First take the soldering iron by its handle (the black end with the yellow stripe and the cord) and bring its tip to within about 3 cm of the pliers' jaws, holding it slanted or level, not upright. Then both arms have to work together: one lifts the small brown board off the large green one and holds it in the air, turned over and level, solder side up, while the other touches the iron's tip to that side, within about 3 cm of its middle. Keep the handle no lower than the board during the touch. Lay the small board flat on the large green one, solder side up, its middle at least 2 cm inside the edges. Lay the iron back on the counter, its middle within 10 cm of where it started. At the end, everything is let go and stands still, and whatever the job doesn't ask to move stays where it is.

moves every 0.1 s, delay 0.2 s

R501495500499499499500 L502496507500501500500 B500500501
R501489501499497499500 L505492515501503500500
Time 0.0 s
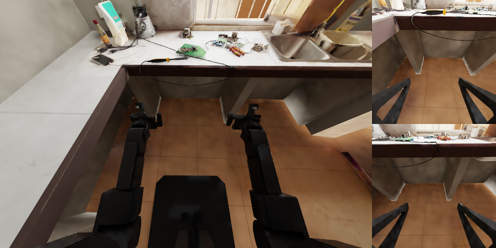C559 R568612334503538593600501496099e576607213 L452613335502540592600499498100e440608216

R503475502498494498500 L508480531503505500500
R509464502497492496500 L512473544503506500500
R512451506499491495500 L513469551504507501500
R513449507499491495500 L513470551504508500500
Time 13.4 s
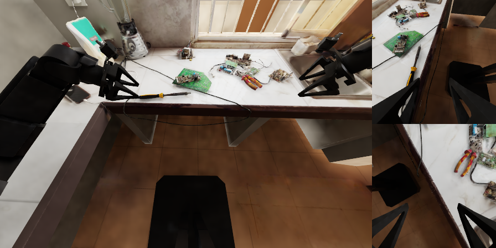C560 R600563328463591522551500586099e640522246 L452561323575564514519500402060e374549257

B520499500
B520499500
B520499500
B520499500
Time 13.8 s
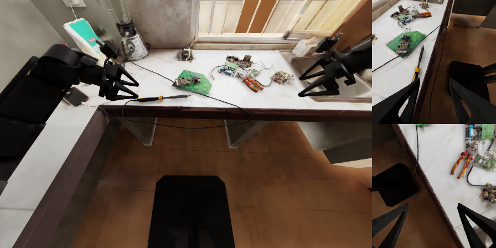C559 R607565329463591522551500586099e647525247 L459564324575564514519500402060e382551258

B520499500
B520499500
B520499500
B521498500
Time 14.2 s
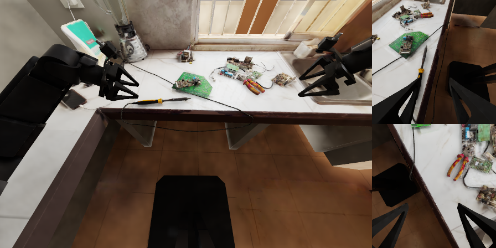C559 R605568331463591521550500587099e646527249 L457566324575564515520500402060e380554257

B521498500
B521498500
B520499500
B520499500
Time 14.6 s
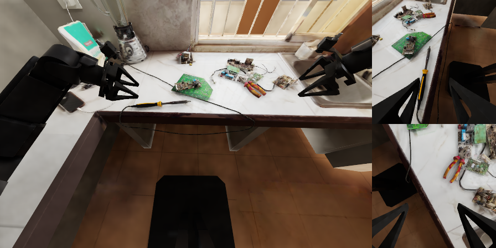C559 R602568327463591522551500586099e642527245 L454566322575564514519500402060e376554256

B520499500
B520499500
B520499500
B520499500
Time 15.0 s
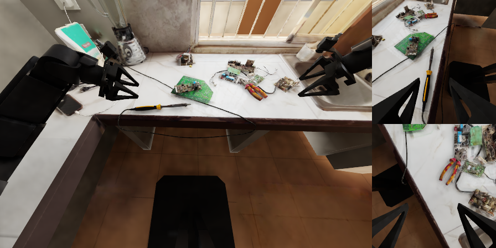C559 R608563325464591522552500586099e647522243 L460562322575564514518500402060e382549256

B520499500
B520499500
B520499500
B520499500
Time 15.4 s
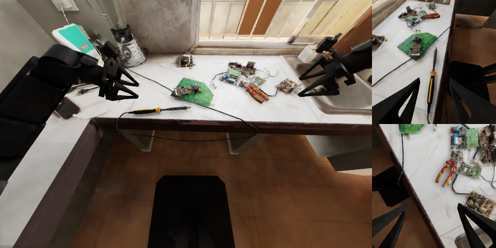C559 R600566326463591522551500586099e639525244 L452565321575564514519500402060e374552255

B520499500
B520499500
B520499500
B521499500
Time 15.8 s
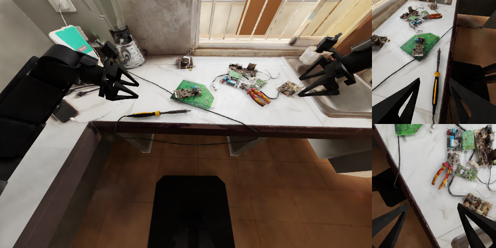C559 R603566330463591522551500586099e643525249 L455564325575564515519500402060e378552259

B521499500
B516499500
B510499500
B505499500
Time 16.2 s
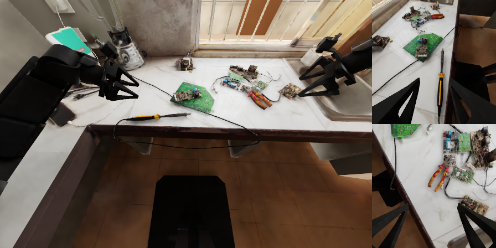C560 R604568329463591522551500586099e645527247 L457566324575564515519500402060e379554257

hold
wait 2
L500507497500501501500
L500515494500503502500
L501527489499504503500
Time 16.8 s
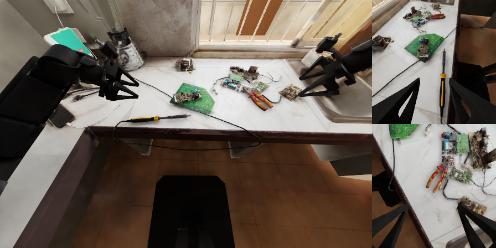C559 R604567329463591522551500586099e644526248 L456565324575564514519500402060e379553257

L500535488499505505500
L502535487499505504500
L504530491499504503500
L503525494
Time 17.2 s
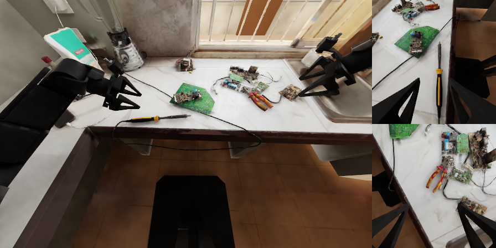C559 R604567329463591522551500586099e644526248 L456577318572569509511501401060e379556255

L501520497500501501500
L501517497
L501512500500500500500
L500509501
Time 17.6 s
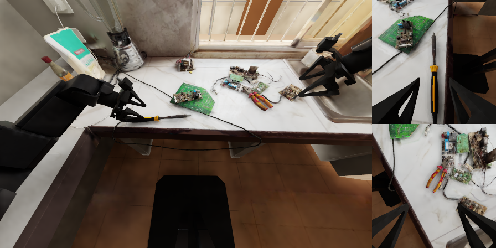C559 R604567329463591522551500586099e644526248 L457586315571570505507500400060e381560253

L499508503500500501500
L500508502
L500509503
L501509501
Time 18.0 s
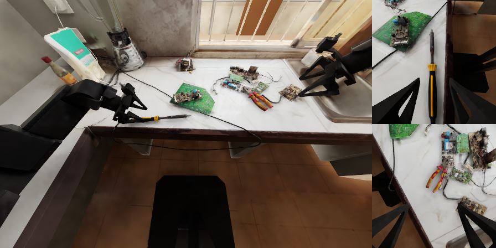C559 R604567329463591522551500586099e644526248 L457589314571571504506500400060e381562253

L500508501
L500504503
L500502504
L500500504
